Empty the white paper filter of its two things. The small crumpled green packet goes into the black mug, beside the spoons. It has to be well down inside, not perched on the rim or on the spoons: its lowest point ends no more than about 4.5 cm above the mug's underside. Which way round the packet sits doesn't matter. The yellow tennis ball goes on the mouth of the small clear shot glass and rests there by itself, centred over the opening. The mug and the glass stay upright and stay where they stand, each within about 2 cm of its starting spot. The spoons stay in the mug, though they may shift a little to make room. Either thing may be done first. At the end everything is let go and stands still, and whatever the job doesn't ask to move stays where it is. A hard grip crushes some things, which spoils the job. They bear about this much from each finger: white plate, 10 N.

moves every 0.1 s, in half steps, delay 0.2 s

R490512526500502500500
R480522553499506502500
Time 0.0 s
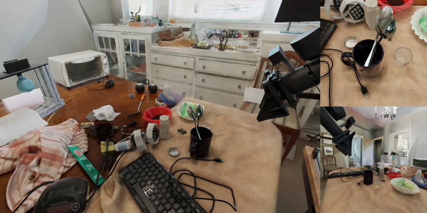C530 R570570357441571538551497586074

R479524552
R471536562498504499500
R466540565498502499500
R464540575499502502500
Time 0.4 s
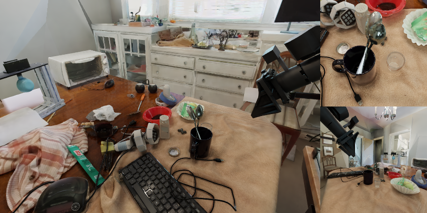C530 R569572364442570541556497583074

R462544581499504502500
R460542580501502502500
R460540580501502502500
R459540582501502502500
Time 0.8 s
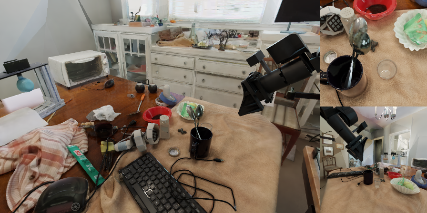C530 R564577376444570543560499580074

R461542582501502502500
R464544581501502502500
R464548579500502500500
R466550582500502500500
